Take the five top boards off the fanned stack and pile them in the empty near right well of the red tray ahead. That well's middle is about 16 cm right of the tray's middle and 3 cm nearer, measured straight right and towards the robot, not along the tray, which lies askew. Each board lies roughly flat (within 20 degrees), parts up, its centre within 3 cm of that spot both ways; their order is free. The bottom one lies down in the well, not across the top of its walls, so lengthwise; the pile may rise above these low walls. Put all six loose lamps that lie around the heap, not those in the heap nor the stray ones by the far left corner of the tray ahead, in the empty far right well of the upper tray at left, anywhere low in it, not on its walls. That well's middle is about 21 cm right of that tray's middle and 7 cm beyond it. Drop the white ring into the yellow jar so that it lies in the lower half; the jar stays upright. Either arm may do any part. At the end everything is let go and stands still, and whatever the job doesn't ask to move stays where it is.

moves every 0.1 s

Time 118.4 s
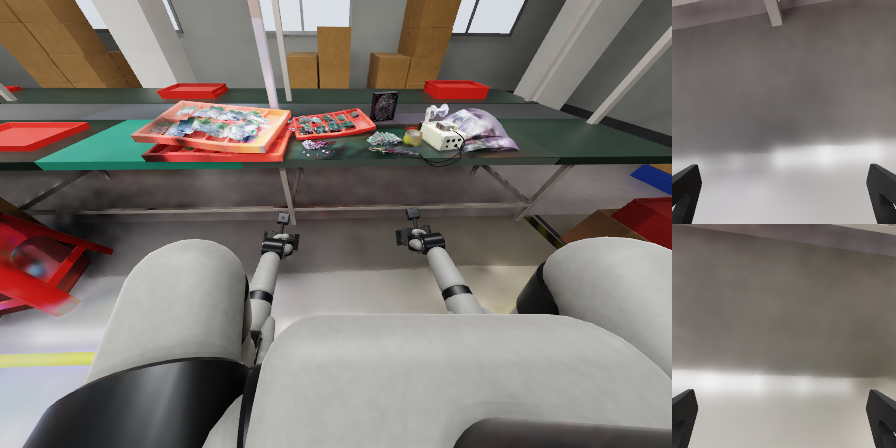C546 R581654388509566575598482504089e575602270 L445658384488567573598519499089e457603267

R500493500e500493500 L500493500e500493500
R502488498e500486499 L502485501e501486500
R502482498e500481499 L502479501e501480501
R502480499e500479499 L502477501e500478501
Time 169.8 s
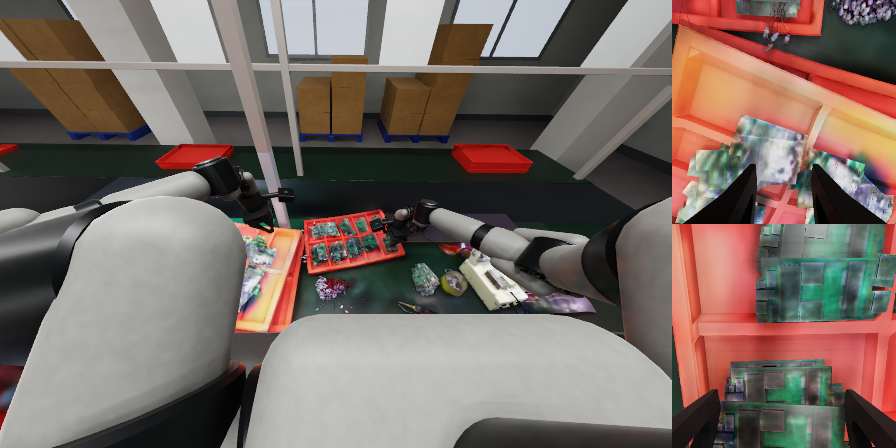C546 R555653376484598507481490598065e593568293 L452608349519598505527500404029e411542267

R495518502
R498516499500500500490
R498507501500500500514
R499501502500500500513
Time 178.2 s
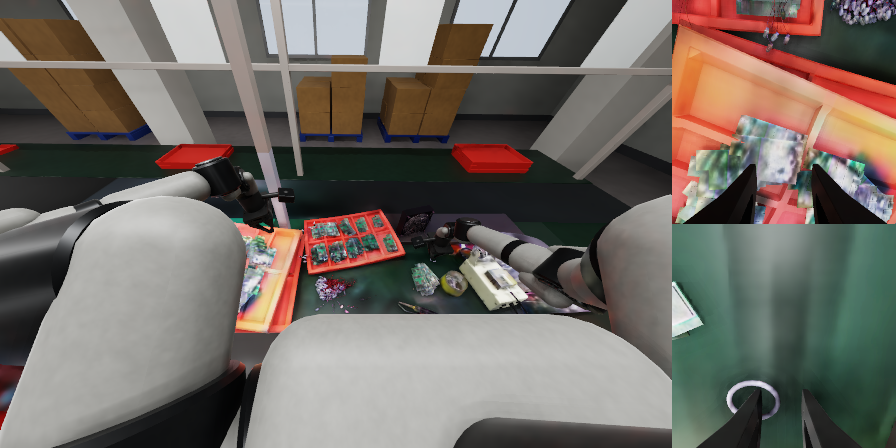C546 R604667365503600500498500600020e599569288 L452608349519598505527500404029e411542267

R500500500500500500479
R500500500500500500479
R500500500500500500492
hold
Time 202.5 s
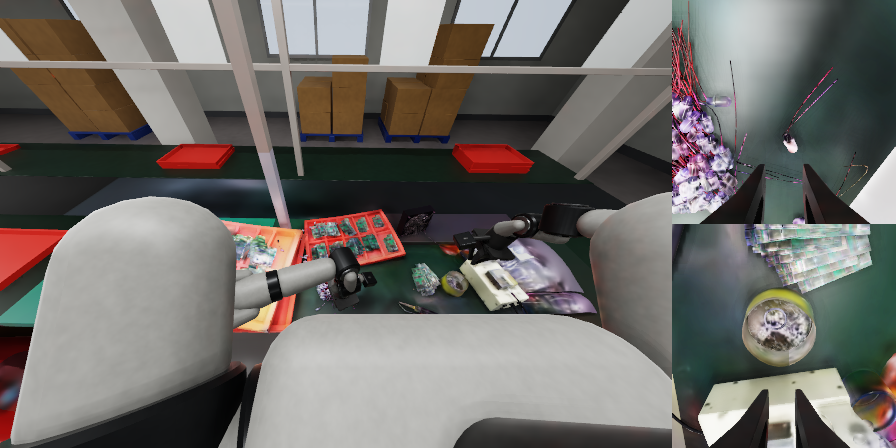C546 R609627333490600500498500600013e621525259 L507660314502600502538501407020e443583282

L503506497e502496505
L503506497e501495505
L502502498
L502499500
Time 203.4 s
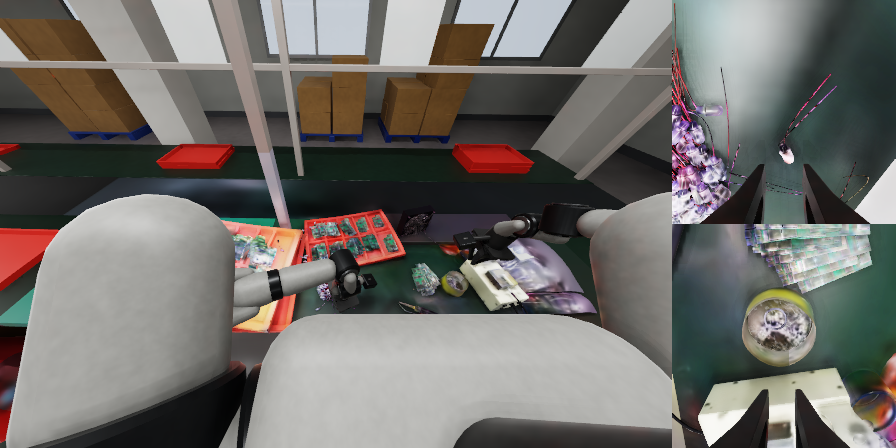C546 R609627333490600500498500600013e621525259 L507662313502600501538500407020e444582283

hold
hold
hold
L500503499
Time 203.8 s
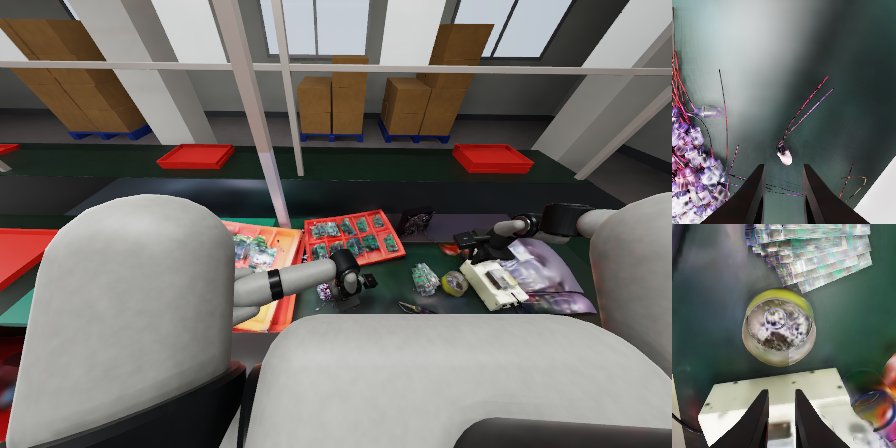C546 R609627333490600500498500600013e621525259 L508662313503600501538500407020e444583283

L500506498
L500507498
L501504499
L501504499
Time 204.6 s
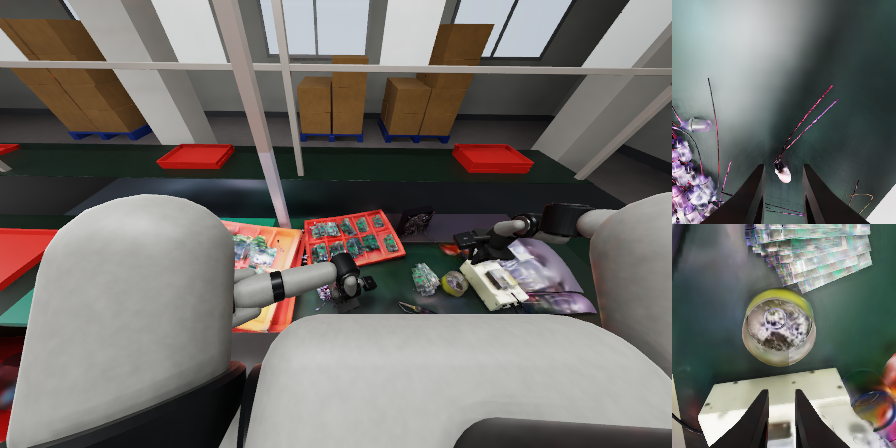C546 R609627333490600500498500600013e621525259 L508666313503600501538500407020e445583283

L500503499
L500503499
L501503499500500499486
L500502499500500500486
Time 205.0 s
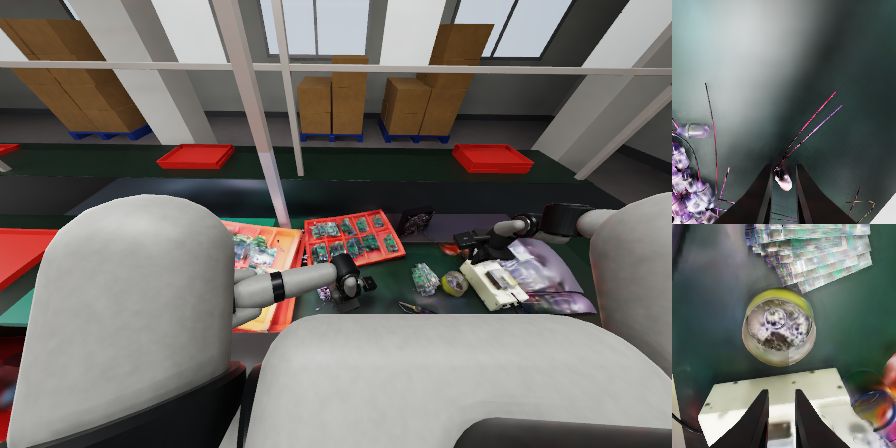C546 R609627333490600500498500600013e621525259 L508667313503600501538499407011e445583283

L499501499500500500493
hold
hold
hold
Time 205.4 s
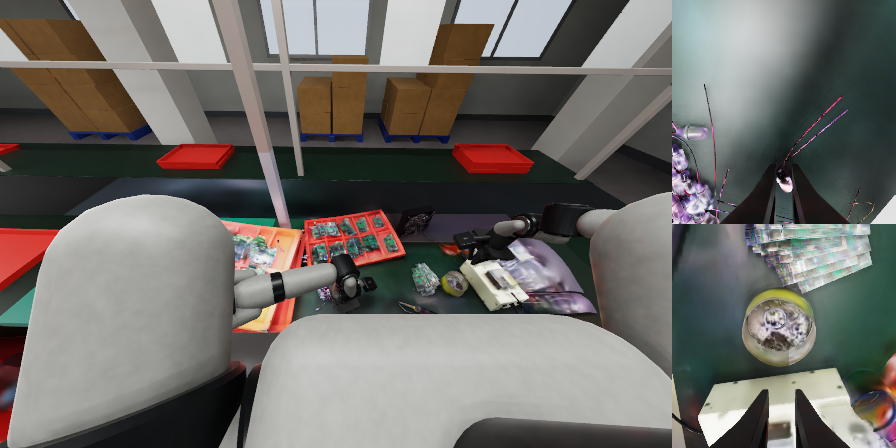C546 R609627333490600500498500600013e621525259 L508667313503600501538500407009e445583283

hold
L500488499500501500500
L500476500500502500500
L495460505501505501500
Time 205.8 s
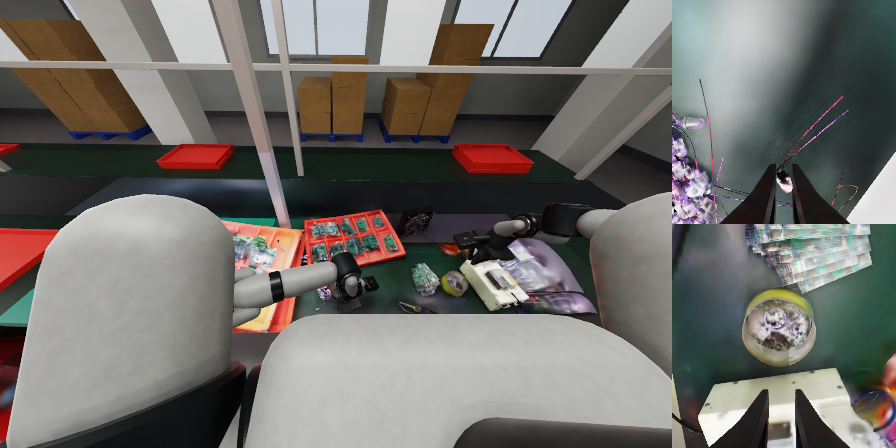C546 R609627333490600500498500600013e621525259 L509662312504600500535499406009e443580284

L488449512502507501500
L472457527504512502500
L457472537504515503500
L443480550505513504500
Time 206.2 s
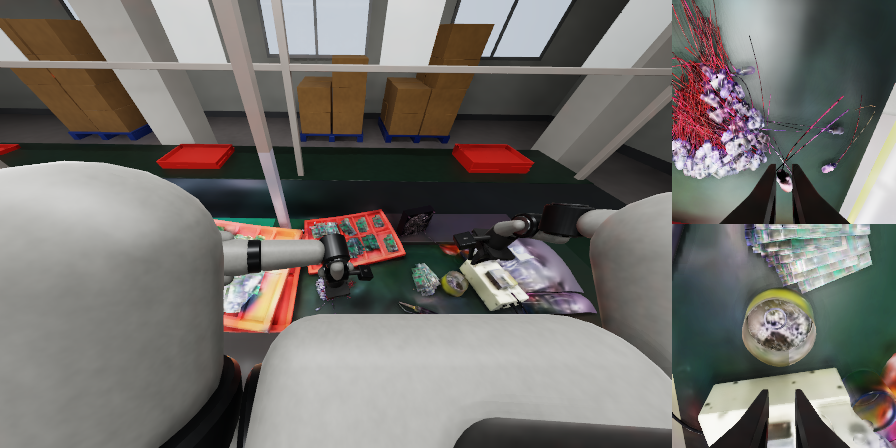C546 R609627333490600500498500600013e621525259 L499649319504600501518500402009e436560291

L441480557507510504500
L445481551506510503500
L447484545504511503500
L446485546504512503500
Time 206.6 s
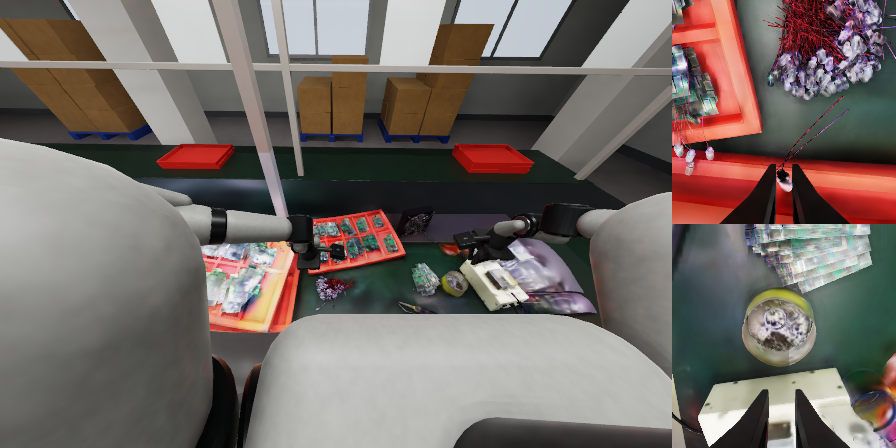C546 R609627333490600500498500600013e621525259 L479643339502600507501507400009e431540290

L446486547504512503500
L447491545503511503500
L447494543503509503500
L453496540503510502500
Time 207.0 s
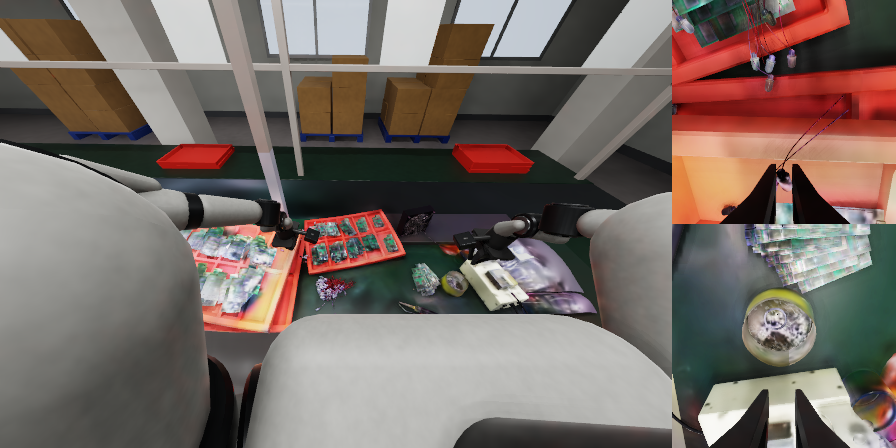C546 R609627333490600500498500600013e621525259 L459640357501599511484511402009e429535288

L457498536503511502500
L471512522502509501500
L484522512501506501500
L501525503500505499500
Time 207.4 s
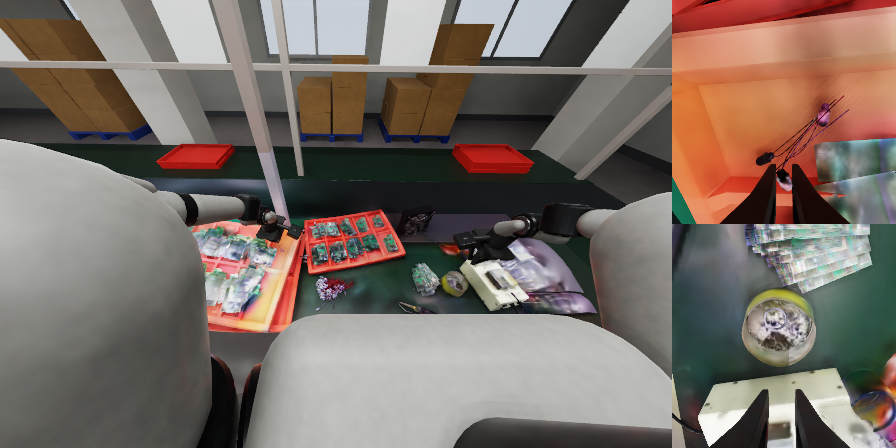C546 R609627333490600500498500600013e621525259 L446645365499599513473513405009e430539290

L506521501500503499500
L503509503501501500506
L502501503502501500506
L502497504502501499505
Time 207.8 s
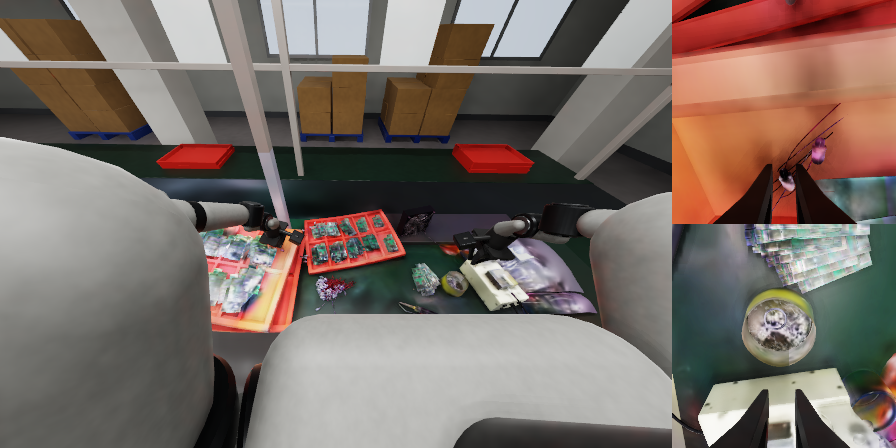C546 R609627333490600500498500600013e621525259 L447649365500599513471512405013e431542291

L501497503
L501498503
L500497503
L500498502
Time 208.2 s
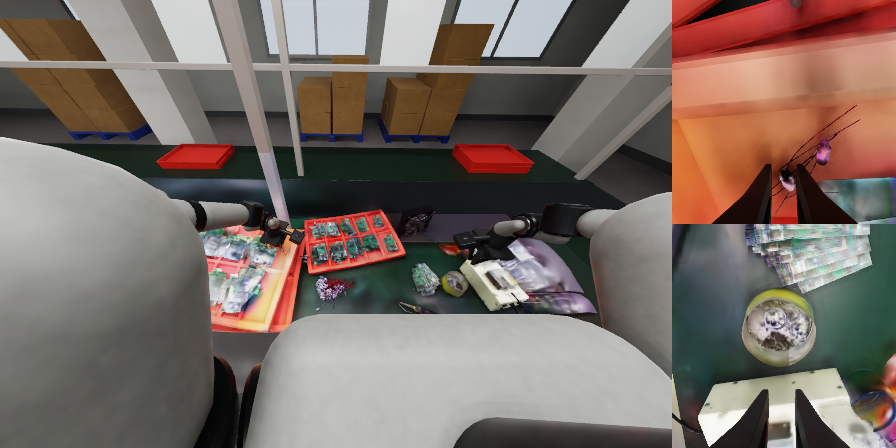C546 R609627333490600500498500600013e621525259 L447649365500599514471513405013e431542291

hold
hold
L503482497500504500500
L507466493499508501500
L518470480498517502508
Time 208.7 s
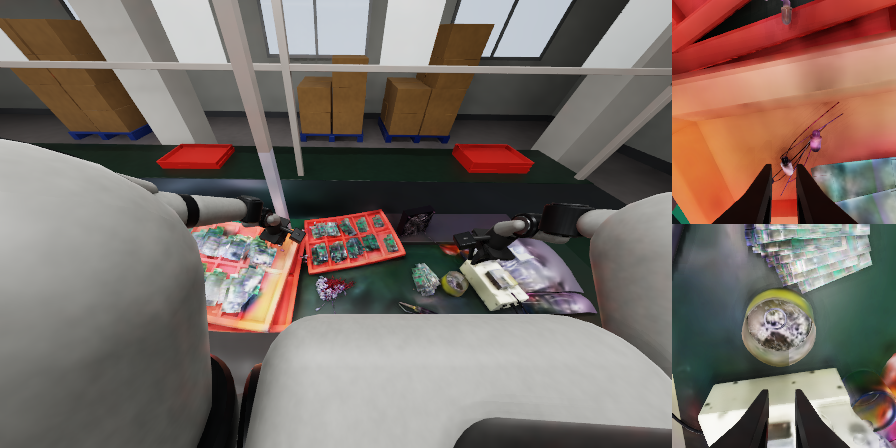C546 R609627333490600500498500600013e621525259 L450642363501599514462513408014e430537289

L527485467497523502508
L537500453496524502505
L540502451496523501500
L540499455497523501500
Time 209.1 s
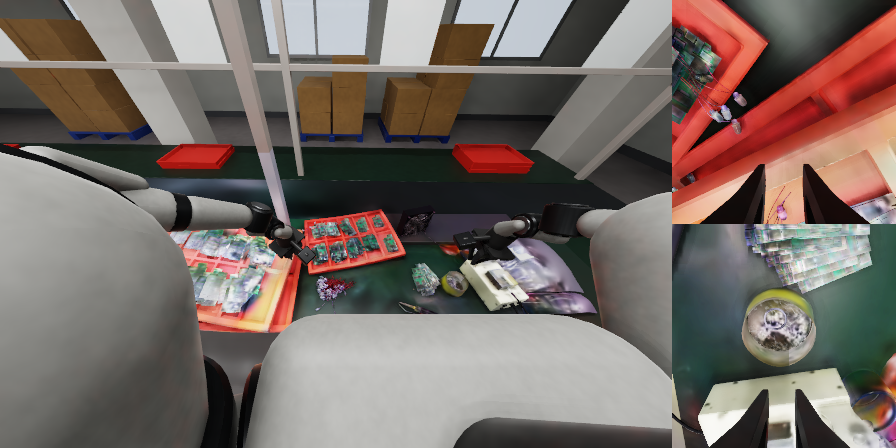C546 R609627333490600500498500600013e621525259 L465642345503600507433507426020e428531286

L539499458498522501500
L541503456498524501500
L543508453497525501500
L546509454497525501500
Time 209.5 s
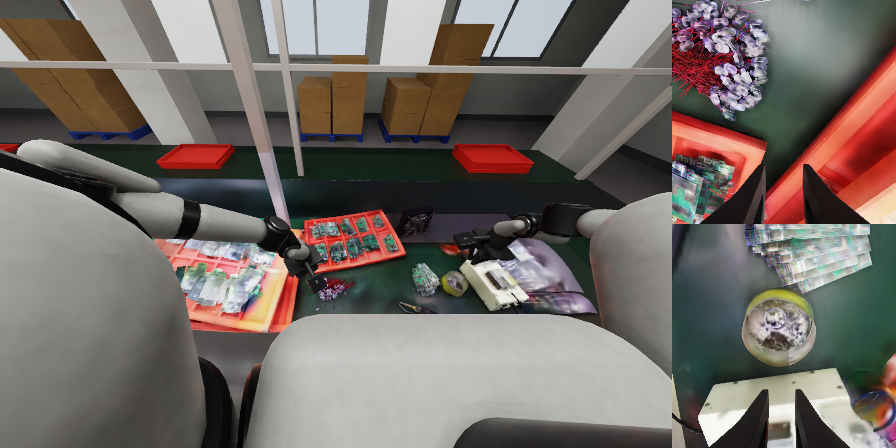C546 R609627333490600500498500600013e621525259 L480644328502600503413504451020e430530287

L547508454497524501500
L542508456497524502500e511512512
L539508458497525502500e513514513
L530511466496519501500
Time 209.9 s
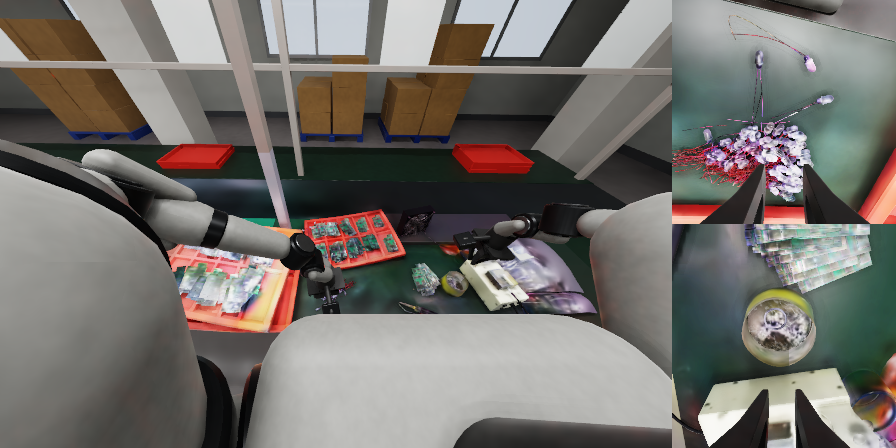C546 R609627333490600500498500600013e621525259 L496647312501600500402501482020e435534292

L524514471497514501500
L512521483498511501500
L505528490498510501500
L500526496499505501500
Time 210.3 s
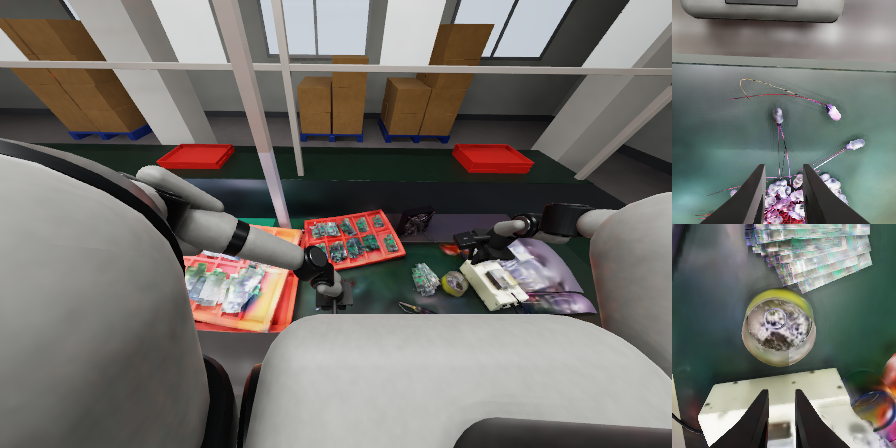C546 R609627333490600500498500600013e621525259 L500656307500600497400500497020e439541295

L502521494
L502515495
L500511498
L501507498
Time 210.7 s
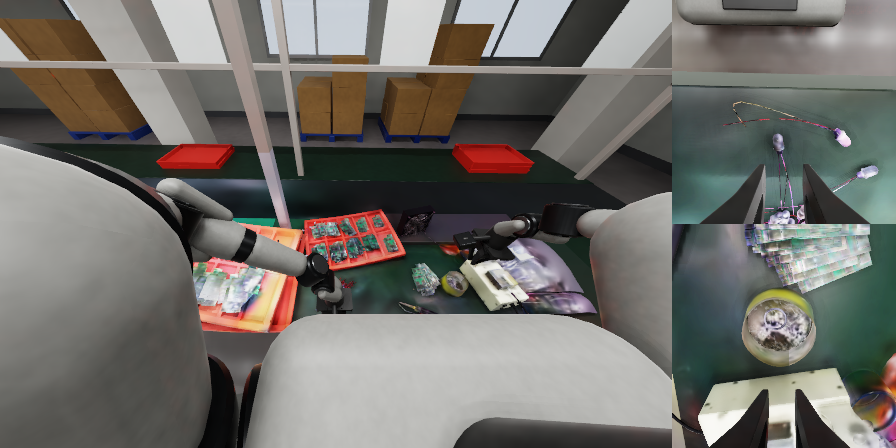C546 R609627333490600500498500600013e621525259 L500661306500600496400500498020e441545296

L501505498
L501503499
hold
hold
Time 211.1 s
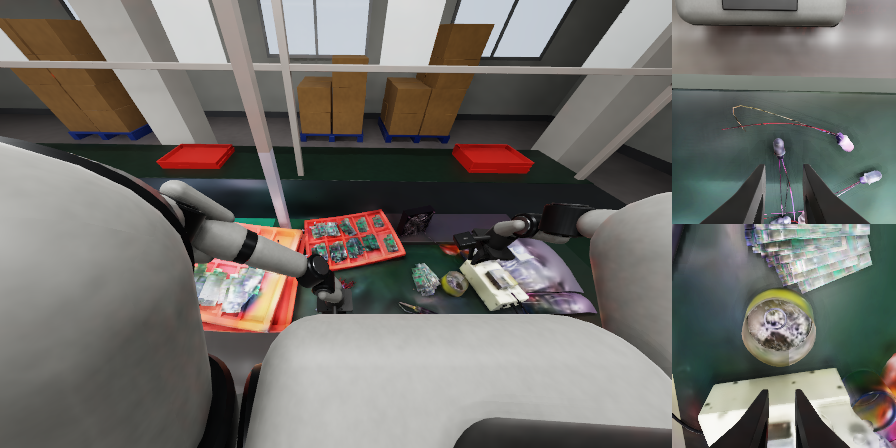C546 R609627333490600500498500600013e621525259 L501662306500600496400500498020e441546296

hold
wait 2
L501503498
L501505497
L502506496
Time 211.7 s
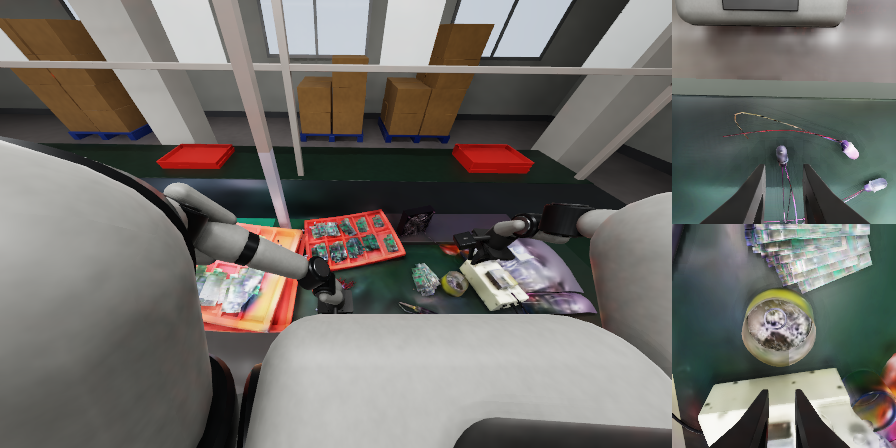C546 R609627333490600500498500600013e621525259 L501663305500600496400499498020e442547297

L502505497
L502505498
L501506499
L500505499
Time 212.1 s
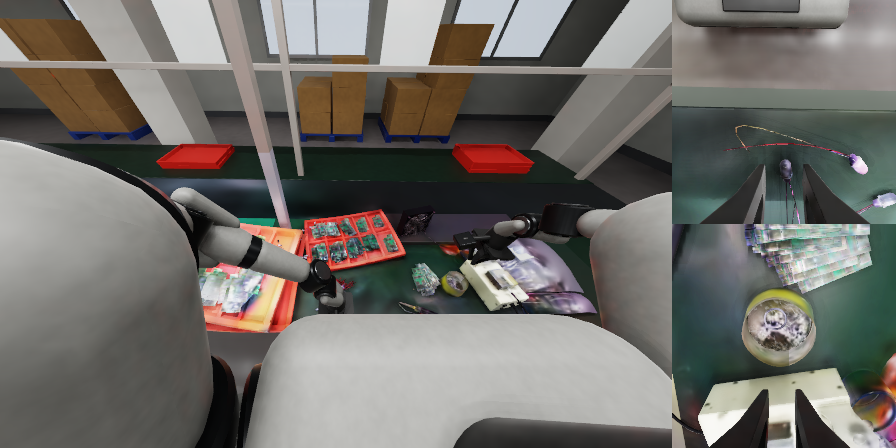C546 R609627333490600500498500600013e621525259 L501666305500600496400499498020e443549297

L500504499
L500503499
L500502500
L501502500
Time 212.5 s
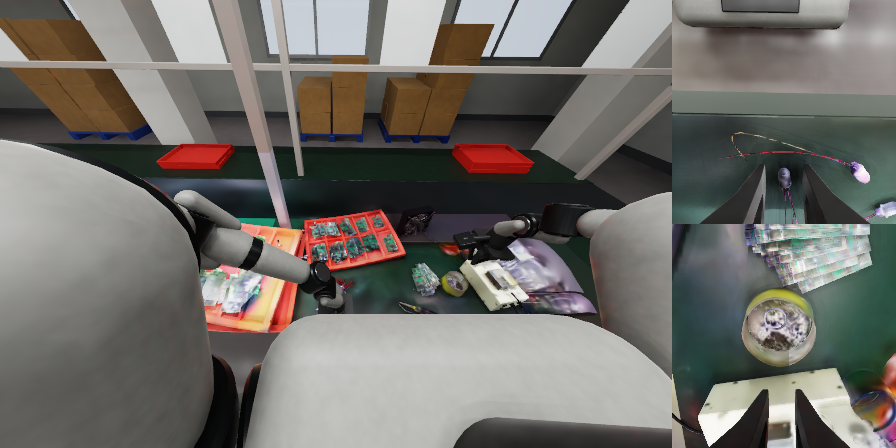C546 R609627333490600500498500600013e621525259 L501667304499600496400499498020e443550297

L501501500500500500486
L501500500500500500486
L500499500500500500493
hold
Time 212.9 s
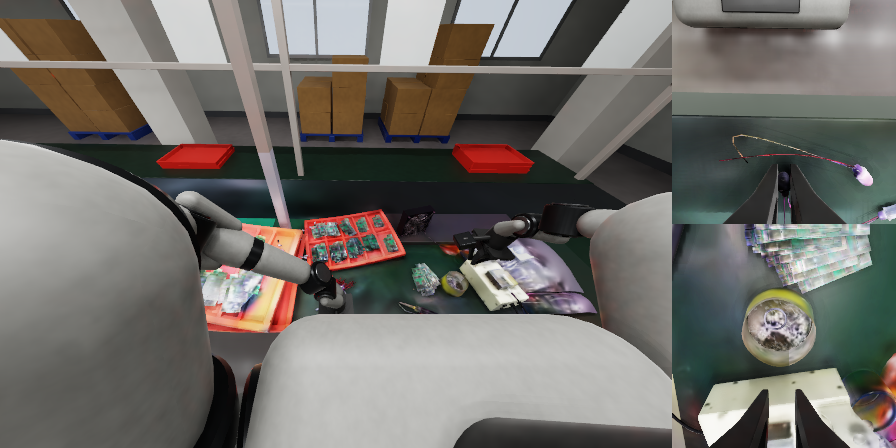C546 R609627333490600500498500600013e621525259 L502667304500600496400500498007e443550297

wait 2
L500489500
L500478500
L497461504502500500500
L490451508503499501500
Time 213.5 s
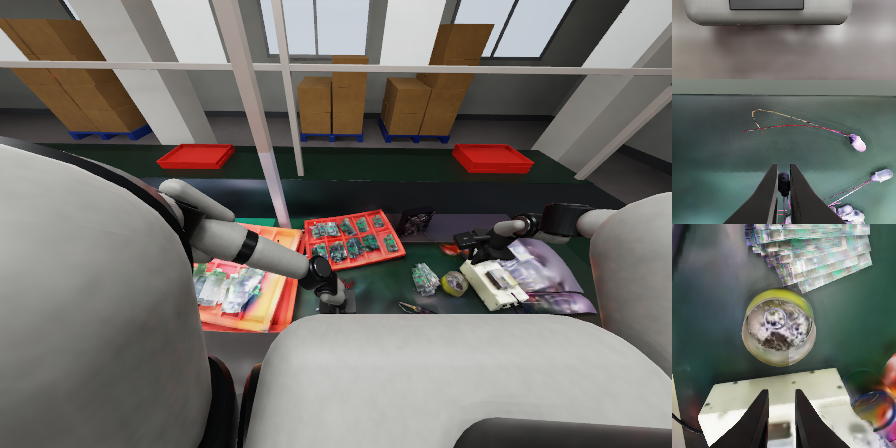C546 R609627333490600500498500600013e621525259 L503658305501600498400501500006e440543296

L474457522504498501500
L461468536505498501500
L453479542505498501500
L454482546506498501500
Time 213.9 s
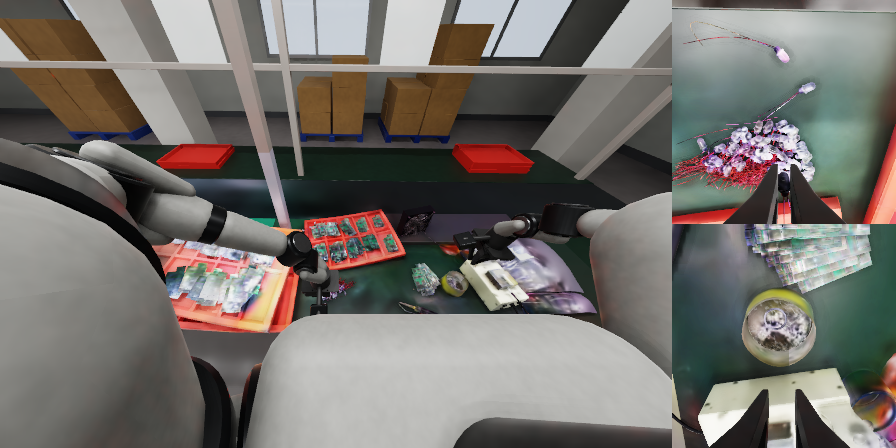C546 R609627333490600500498500600013e621525259 L489647317500600504400501498006e435530291

L455484545505499501500
L454484544505499500500
L454485545506499500500
L453487544506499500500
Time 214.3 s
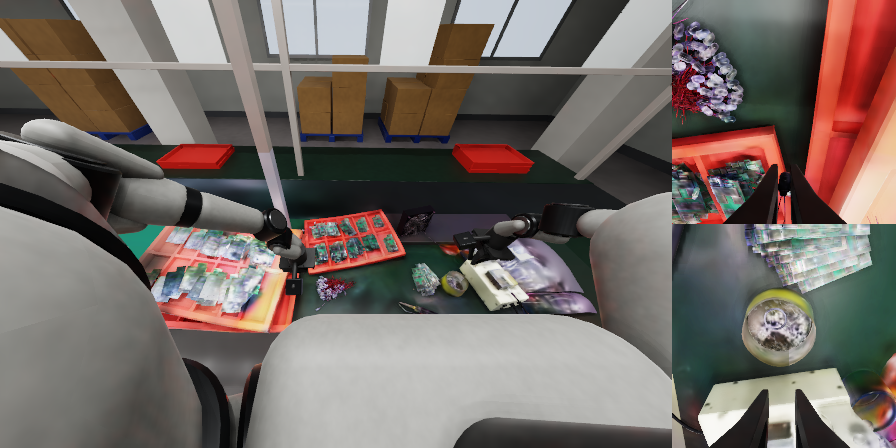C546 R609627333490600500498500600013e621525259 L471642335501599511400501498007e432526288

L454491544505499500500
L454494543504499501500
L461499538504500500500
L469504529503500500500
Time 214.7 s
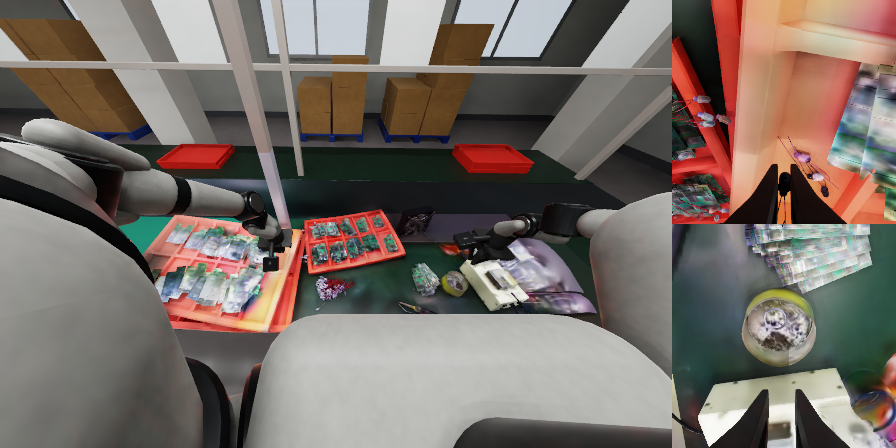C546 R609627333490600500498500600013e621525259 L452639352499598519400500496007e433527289

L484515516502500499500
L493523508
L501525500
L503520499500501500500e500516503
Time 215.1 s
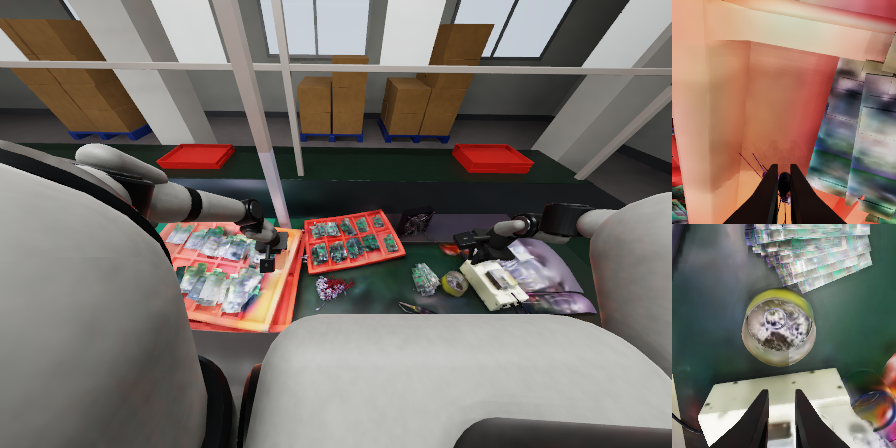C546 R609627333490600500498500600013e621525259 L449647355500598520400500497007e434533292

L503508501501500500508e498508500
L501502501501499500508
L499500499500500500506
hold
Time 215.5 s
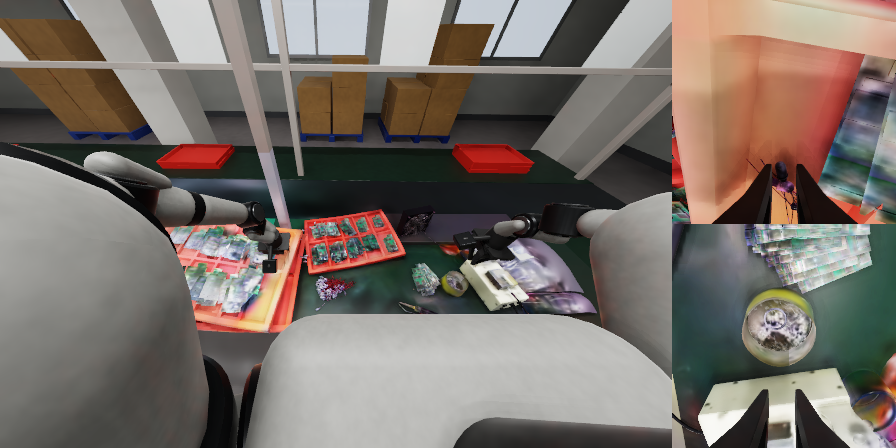C546 R609627333490600500498500600013e621525259 L450649356500598522400501497013e434535292

hold
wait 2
L503481495499493499500
L507464492499487498500
L513468486499476498508
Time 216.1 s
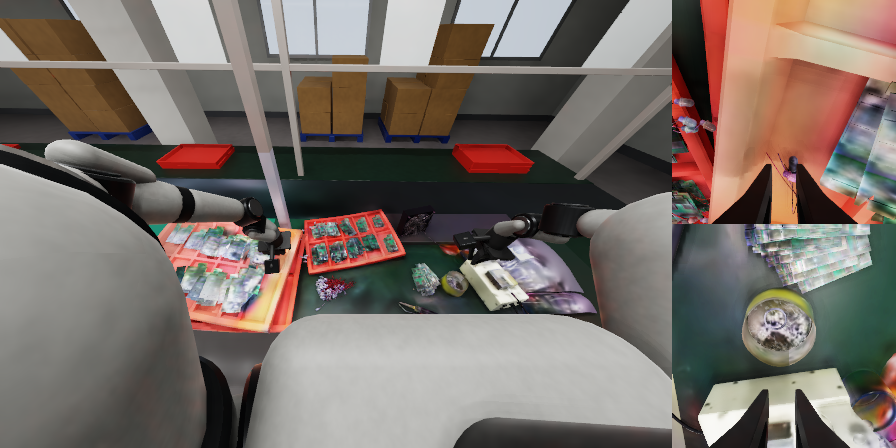C546 R609627333490600500498500600013e621525259 L452642353499598520401503484014e431531289

L516483481499468498508
L526499462495466496505
L530503454494465495500
L529503457496464495500
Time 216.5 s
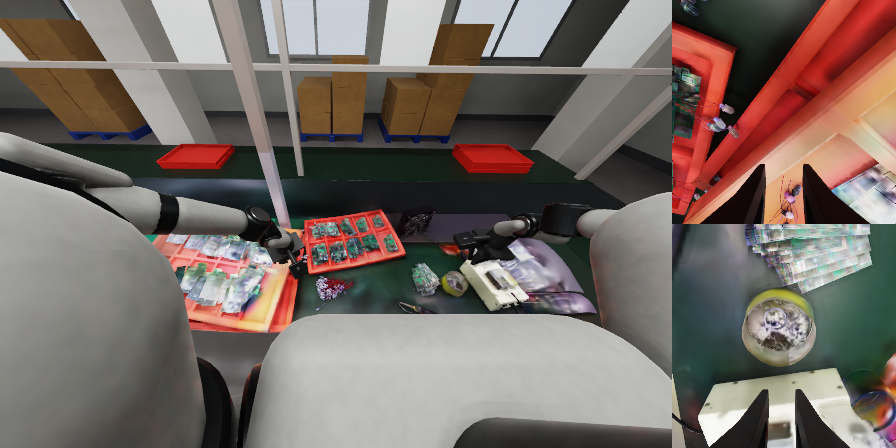C546 R609627333490600500498500600013e621525259 L464639340496599516421507440020e426527283

L529505459496465496500
L526509460495466496500
L526510463494466495500
L525511466495465494500
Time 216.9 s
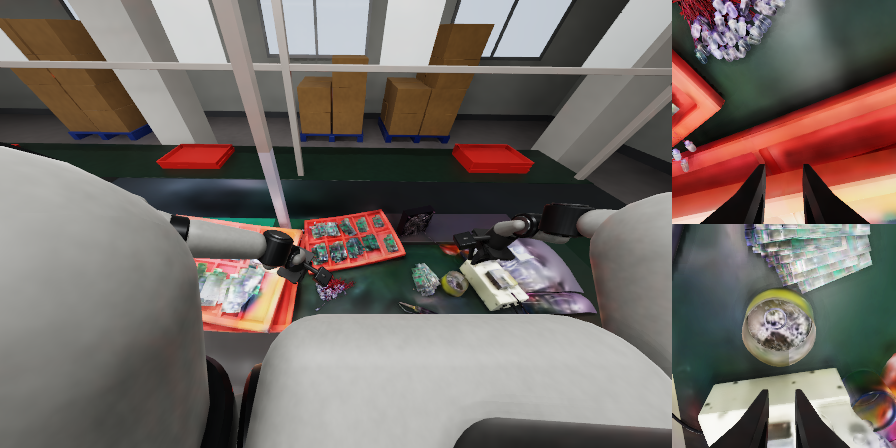C546 R609627333490600500498500600013e621525259 L473642326495599509461507408020e425534282

L527511468496465494500
L528513467495466494500
L526513468495467494500
L522515471495472495500
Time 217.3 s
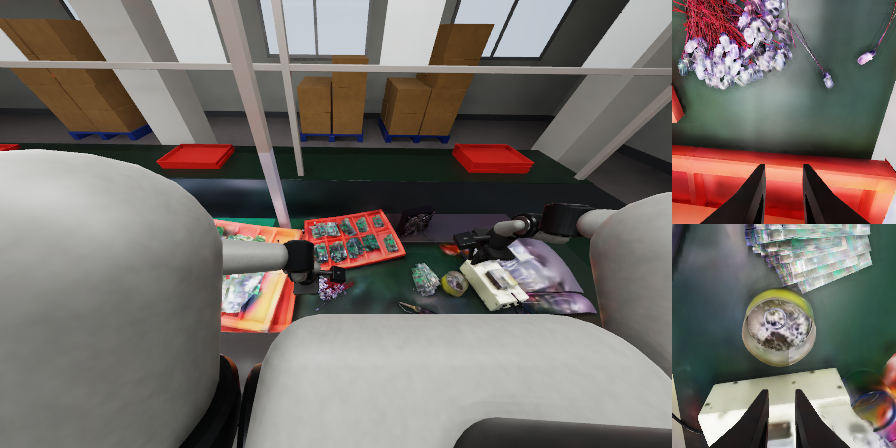C546 R609627333490600500498500600013e621525259 L481646317499600506509506401020e424550281

L520518472495477496500
L515526479495481496500
L512531486496484496500
L506529490497491498500
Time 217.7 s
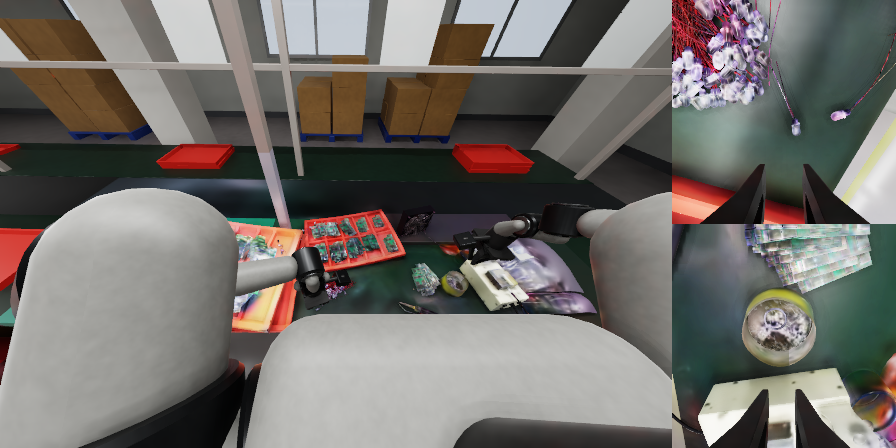C546 R609627333490600500498500600013e621525259 L486655312502600502534502406020e426567277

L503524492497497500500
L503514498
L504509502
L503506501
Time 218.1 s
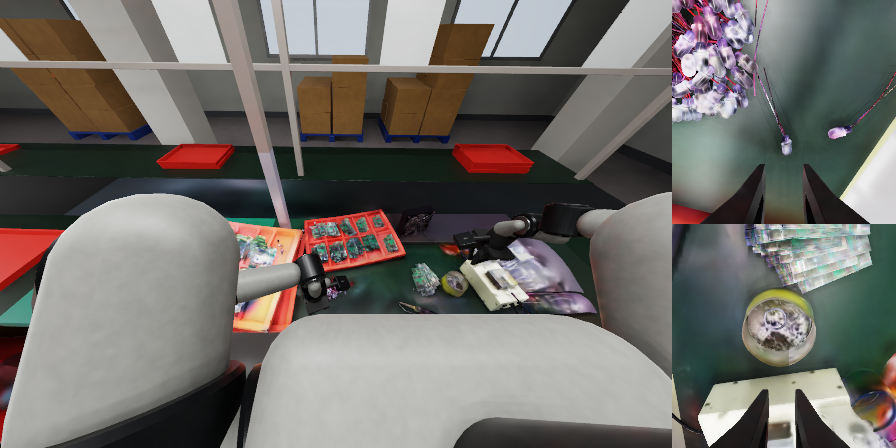C546 R609627333490600500498500600013e621525259 L486661311502600501536500407020e427571276

L502505499
L502503499
L502502499
L502501499
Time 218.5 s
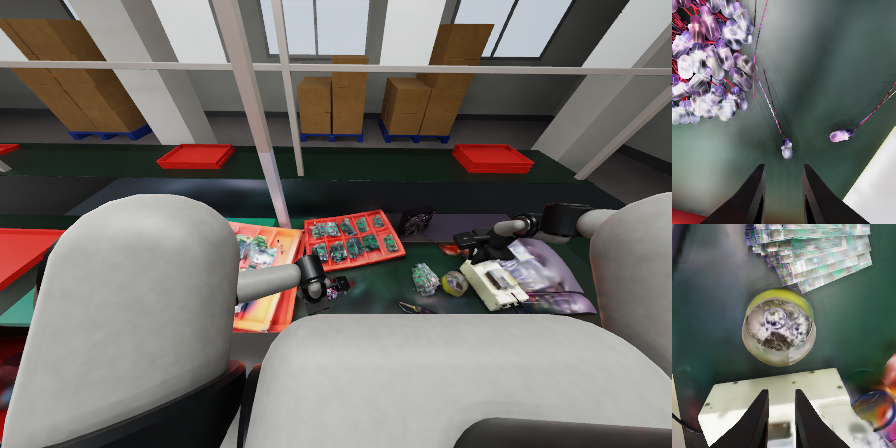C546 R609627333490600500498500600013e621525259 L486661311502600501535500407020e428572276

L502501499
L502501499
L502501499
hold
hold
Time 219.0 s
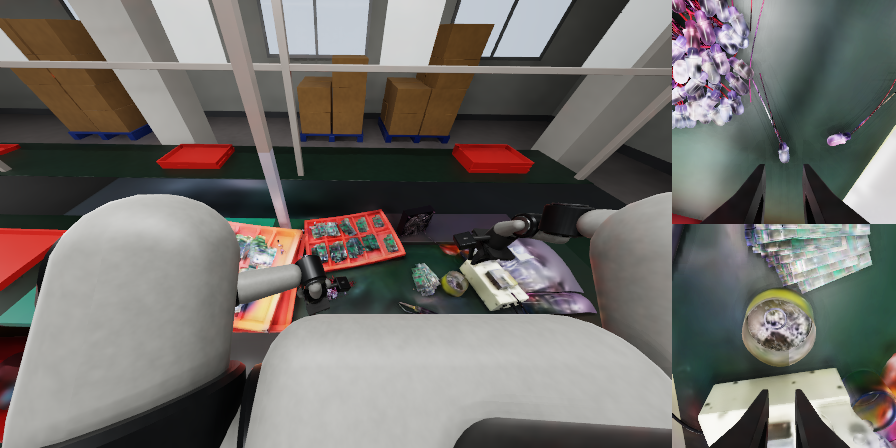C546 R609627333490600500498500600013e621525259 L487662310502600500535500406020e428572276

L501503500500500499500
L501505500
L501507499500501499500
L501505499
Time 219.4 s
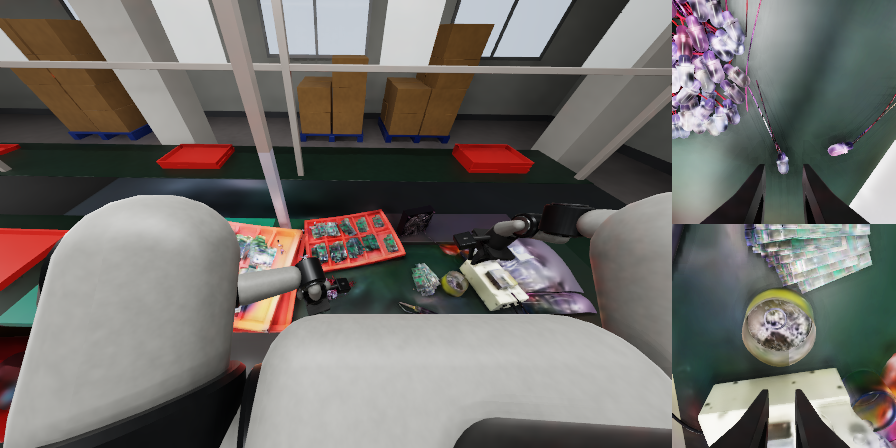C546 R609627333490600500498500600013e621525259 L487664310503600500535499406020e428572276

L500504500
L500505501
L500505500
L501504500
